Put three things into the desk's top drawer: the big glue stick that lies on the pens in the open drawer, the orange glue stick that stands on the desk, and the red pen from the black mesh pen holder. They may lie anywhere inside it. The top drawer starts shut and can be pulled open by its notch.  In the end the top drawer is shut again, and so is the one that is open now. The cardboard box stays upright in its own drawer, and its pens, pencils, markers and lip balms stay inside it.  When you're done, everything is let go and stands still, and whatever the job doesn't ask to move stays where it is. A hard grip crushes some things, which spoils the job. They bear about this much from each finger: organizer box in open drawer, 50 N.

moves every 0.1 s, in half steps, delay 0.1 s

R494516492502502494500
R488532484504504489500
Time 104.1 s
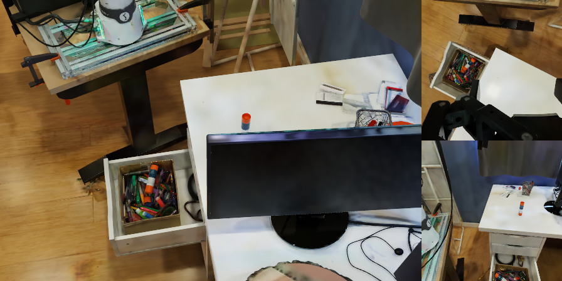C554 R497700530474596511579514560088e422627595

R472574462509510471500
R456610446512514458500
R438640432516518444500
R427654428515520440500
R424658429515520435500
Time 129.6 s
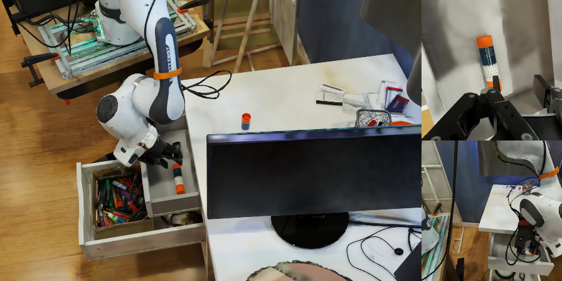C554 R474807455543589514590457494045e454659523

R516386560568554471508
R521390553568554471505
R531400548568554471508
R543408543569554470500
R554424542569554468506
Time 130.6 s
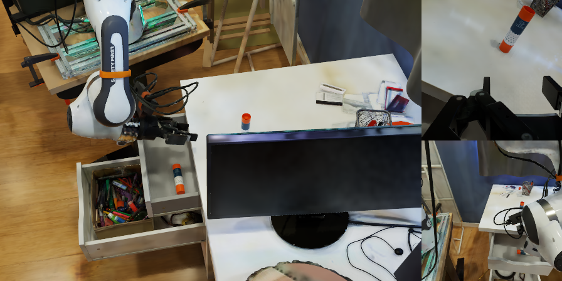C554 R489782465587545521540461417065e441655521

R573498553569546470500e488516484
R564494550564542470500
R546488540552532477500
R531486535541522484500
R516482528531512489500
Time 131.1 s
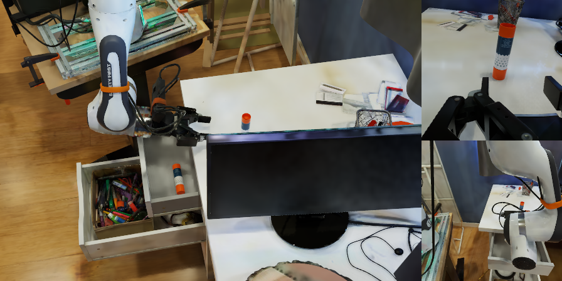C554 R503785471598521504506489401068e440661516

R507478523523506493500
R502478520518502495500
R500478521516500497500
R500478521516500497500
R500480521516500497500
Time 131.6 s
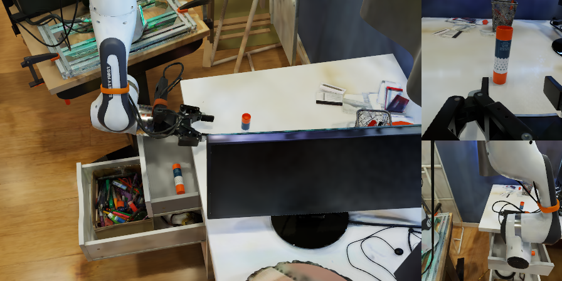C554 R505785471598519501502494400068e440662516

R500482521513500498500
R497484516508500501500
R496486511
R498488506
R499494504
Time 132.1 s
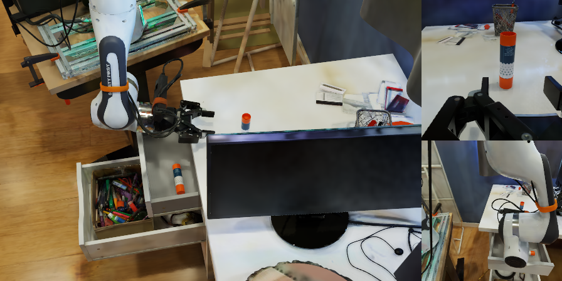C554 R505783474599517501501500400068e440661516

hold
R497506501
R497508501
R497508501
R499508502
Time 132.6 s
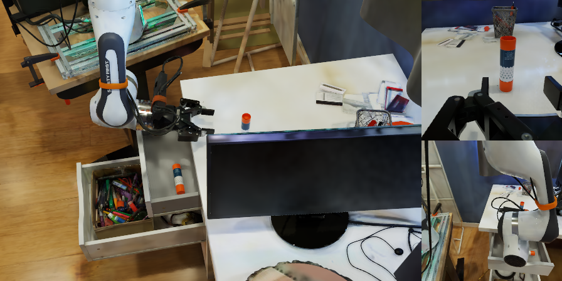C554 R505782474599517501501501400068e440659517

R502508501
R502508501
R503506499
R503504499
R501504498
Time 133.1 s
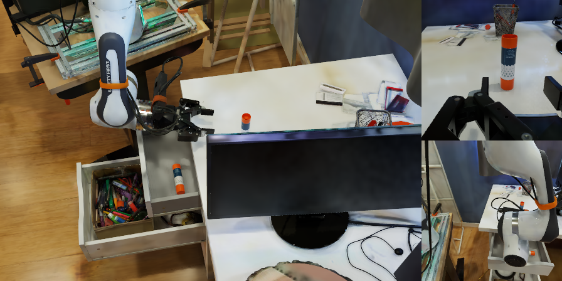C554 R505782474598518501501500400068e440659517

R501502496
R501502496
R501502496
hold
R516504497
R528506498
R558512498
R583516497
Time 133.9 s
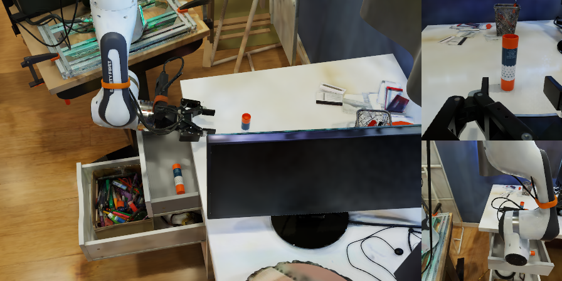C554 R506782475598518502503500400068e441659518

R601518493
R607522493
R595522491
R582520487503504497500
R557516485503506497500
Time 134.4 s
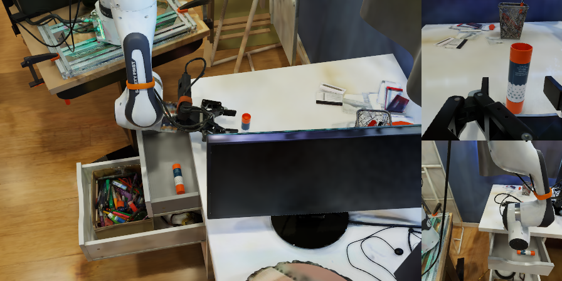C554 R523784476598519504505498400068e447661518

R539514483503506497500
R522510484505508497500
R513508485505508497500
R509506486505508497500
R508506488505508497500
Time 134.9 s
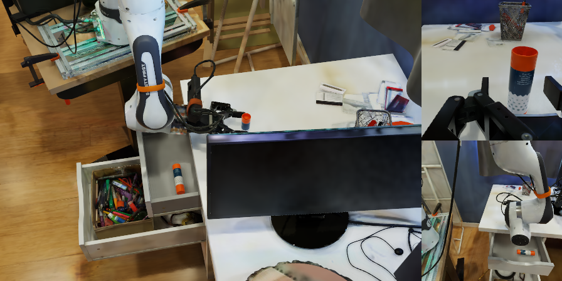C554 R528786475598519505505499400068e450663518

R508504488503508497500
R508504488503506497500
R507504492503506499500
R504504495
R501502496
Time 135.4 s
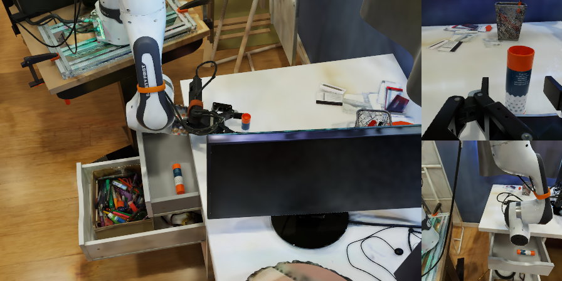C554 R529786474598518502503500400068e450664517

hold
R497498497
R497498497
hold
hold
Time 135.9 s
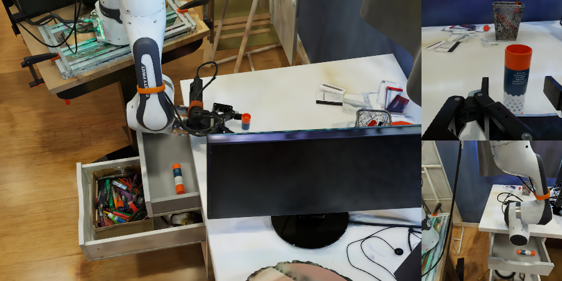C554 R529786473598518501501500400068e450664517

hold
hold
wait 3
R499498502500498500460
R499498502500498500460
R499498502500498500460
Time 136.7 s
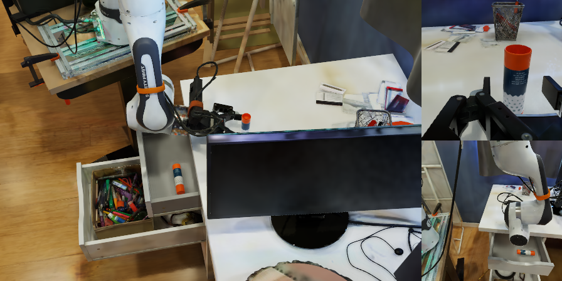C554 R529786473598518501501500400059e450664517

R499498502500498500460
R499500502500498500460
R499500502500498500465
R499500504500498500473
R499500502500498500473
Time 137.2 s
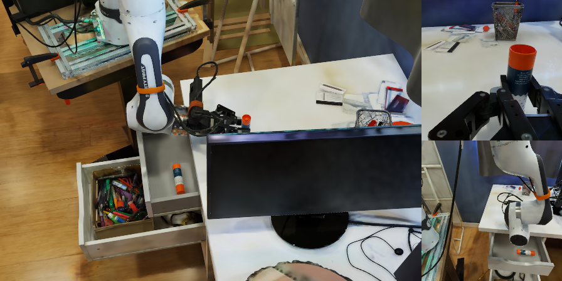C554 R530786473598518501501500400027e450664517

R499500502500498500473
hold
hold
hold
hold
